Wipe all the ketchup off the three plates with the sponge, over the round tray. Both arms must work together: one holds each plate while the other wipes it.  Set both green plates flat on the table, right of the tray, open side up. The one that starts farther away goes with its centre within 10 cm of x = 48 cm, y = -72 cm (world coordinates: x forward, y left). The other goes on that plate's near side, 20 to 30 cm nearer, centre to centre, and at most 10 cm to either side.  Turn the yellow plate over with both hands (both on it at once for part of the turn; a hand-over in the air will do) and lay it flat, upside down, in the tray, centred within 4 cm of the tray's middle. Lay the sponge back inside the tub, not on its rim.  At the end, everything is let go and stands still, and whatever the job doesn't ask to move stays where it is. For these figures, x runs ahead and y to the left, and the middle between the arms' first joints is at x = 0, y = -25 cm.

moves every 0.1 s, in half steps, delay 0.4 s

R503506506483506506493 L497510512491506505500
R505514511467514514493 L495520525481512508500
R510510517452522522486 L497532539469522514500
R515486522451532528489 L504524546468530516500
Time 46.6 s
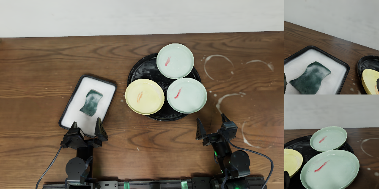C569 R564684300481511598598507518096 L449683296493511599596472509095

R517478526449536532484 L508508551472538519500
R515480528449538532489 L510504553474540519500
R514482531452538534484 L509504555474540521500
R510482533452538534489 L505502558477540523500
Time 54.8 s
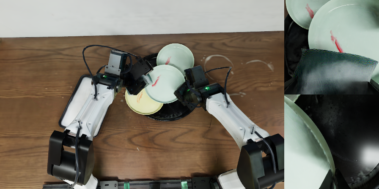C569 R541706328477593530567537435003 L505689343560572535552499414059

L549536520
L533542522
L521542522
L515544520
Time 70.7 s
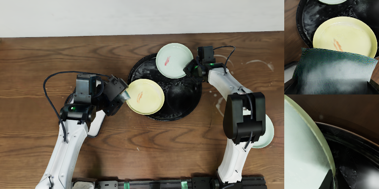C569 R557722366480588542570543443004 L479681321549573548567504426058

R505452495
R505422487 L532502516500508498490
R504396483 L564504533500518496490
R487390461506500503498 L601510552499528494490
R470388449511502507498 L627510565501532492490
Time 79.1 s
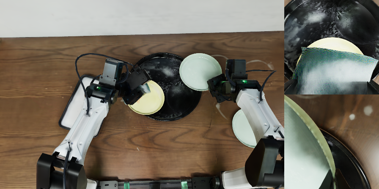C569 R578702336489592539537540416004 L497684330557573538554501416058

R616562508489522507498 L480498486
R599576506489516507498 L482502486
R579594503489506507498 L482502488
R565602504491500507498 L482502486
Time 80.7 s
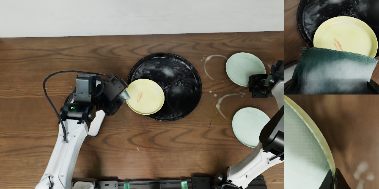C569 R627719346501592540505540409004 L479681322549573548567504426058

R495516489
R497514490
R497514490
R497514490
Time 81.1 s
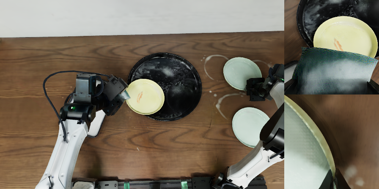C569 R626724343497593537504537407004 L479681322549573548567504426058

R497512492
R499512492
R499510494
R499510494
R499508494
R500508496
R500504498498500500516
R500500500500500500516
R500482504502502500521
R500500500500500500512
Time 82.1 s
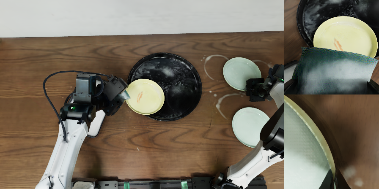C569 R626725343497593536505537407004 L479681322549573548567504426058

R500500500500500500506
R500500498
R500498498
R500496498
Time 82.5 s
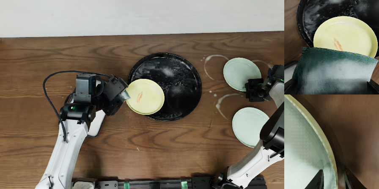C569 R626726343496593536506536407025 L479681322549573548567504426058

R500494498
R500492500
R500490500
R500488500
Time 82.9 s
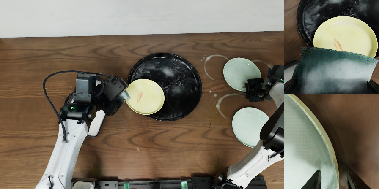C569 R625725343496593536507537407028 L479681322549573548567504426058

R502486500
R502484502
R502482504
R503482506
R505482507
R505482507
R505482507
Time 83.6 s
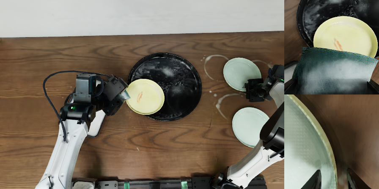C569 R625726343495593535508536407028 L479681322549573548567504426058

R505482507502504500490
R505482507502504500490
R505480511504504500495
R504478516508504499500
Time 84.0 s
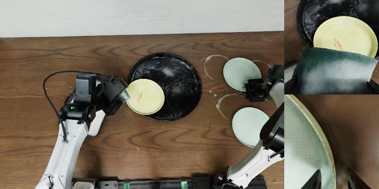C569 R625726342495594535508535407028 L479681322549573548567504426058

R504478516508504499500
R506480515506504499500
R503472512506502499511
R506462515506502499511
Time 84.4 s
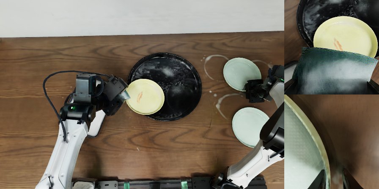C569 R625726341495594533507533406019 L479681322549573548567504426058

R506434513506500499505
R508406517510500497500
R507376525515498494500
R503354526517498492500
R460366517521488491500
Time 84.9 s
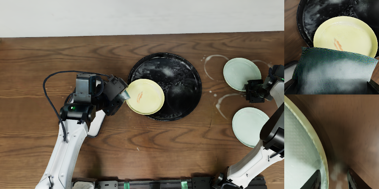C569 R624725340493595530505530405029 L479681322549573548567504426058

R418390508525480493500
R374426489520470500500
R354458477513466505500
R354472473511466507500
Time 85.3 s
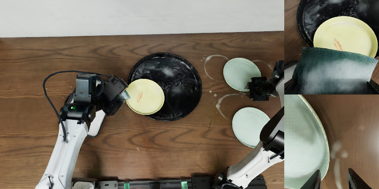C569 R623715339491596526505526404029 L479681322549573548567504426058

R354472473513466507500
R354468473515468508500
R354466473515468508500
R353468469513470510500
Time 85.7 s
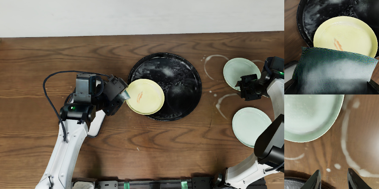C569 R604708336488595528519530406029 L479681322549573548567504426058

R353472469511470511500
R353472467512470513500
R353474467512470513500
R355474465510472513500
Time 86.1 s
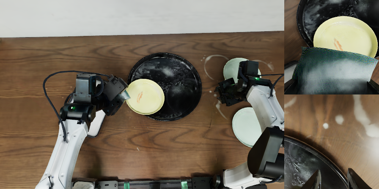C569 R580707330480594526536532412029 L479681322549573548567504426058

R355474465508472513500
R363484468508476513500
R370494471508480513500
R392518477505488511500
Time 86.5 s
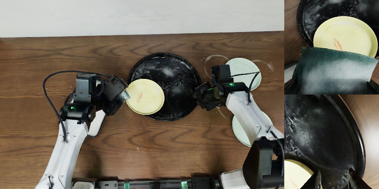C569 R556707325472593522551534421029 L479681322549573548567504426058

R413542480501496508500
R454540483
R482524486
R496502497
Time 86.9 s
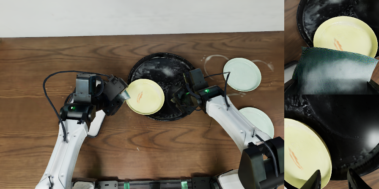C569 R533706321465591521561540431029 L479681322549573548567504426058

R498496500
R498496500
R498496500
R498496498
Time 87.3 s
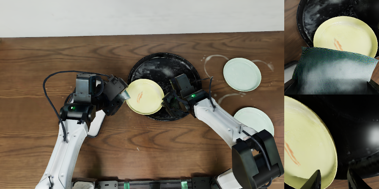C569 R525711319463591519561539431029 L479681322549573548567504426058

R498494498
R498492500
R498490502
R498492502
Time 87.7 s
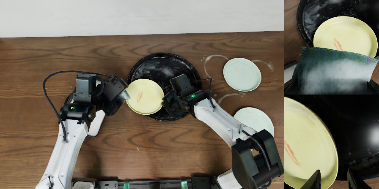C569 R525712319463591519560540430029 L479681322549573548567504426058

R500492502
R500492500
R500494500
hold
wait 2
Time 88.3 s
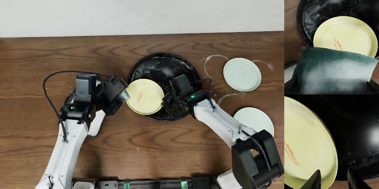C569 R525712319463591520560540431029 L479681322549573548567504426058

R489514491498498500500
R480528484498496500500
R476544485
R481558492
R484564504492502497500
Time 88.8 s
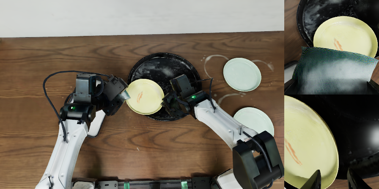C569 R525711319462590521560541431029 L479681322549573548567504426058

R487572506489502495500
R492554501491502495500
R496534498493502495500
R500522498494502497500
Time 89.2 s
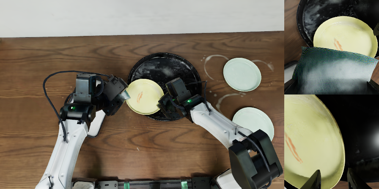C569 R520715318459589523561545434029 L479681322549573548567504426058

R502522500494502497500
R502522500494502497500
R502522500494500497500
R500516500
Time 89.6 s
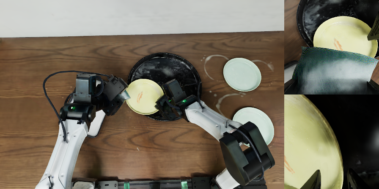C569 R518720319460589521561543433029 L479681322549573548567504426058

R498504504
R498498504
R499496506
R499494506
